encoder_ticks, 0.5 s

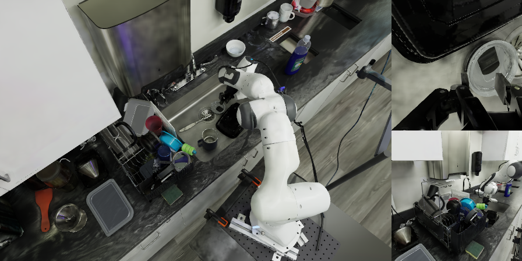R joints -39 70 -5 -67 30 128 -44, 572 -418 -98, 16 31 -94, 30 89 34, 35. Camera 98 344 1251, 31 -33 -89, -74 -67 -1
1609,2850,1996,1287,2394,3508,1551,35

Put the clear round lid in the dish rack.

1606,2901,1997,1344,2392,3503,1556,35
